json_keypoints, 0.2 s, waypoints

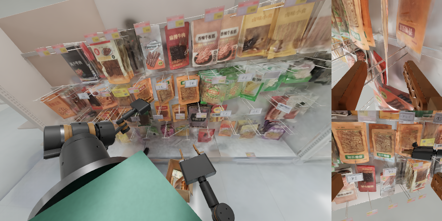R 378 271 800, 45 89 5, -89 45 -1, 72. L 479 708 903, 100 1 9, -1 100 1, 29. Base. Head 49 43. Camera 126 40 1356, 45 64 -62, 73 -66 -16
{"right": {"points": [323.4, 163.9, 793.8, 418.7, 249.8, 799.8, 337.0, 291.5, 799.2]}, "left": {"points": [359.3, 706.4, 892.3, 478.5, 732.5, 903.1, 479.2, 683.4, 902.6]}, "base": [0.0, 0.0, 0.000], "head": [0.852, 0.751]}

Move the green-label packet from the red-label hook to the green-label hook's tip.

{"right": {"points": [324.1, 163.6, 793.6, 419.2, 249.7, 799.8, 337.4, 291.3, 798.9]}, "left": {"points": [371.0, 706.8, 893.0, 490.7, 731.0, 903.6, 490.4, 681.4, 903.7]}, "head": [0.846, 0.752]}
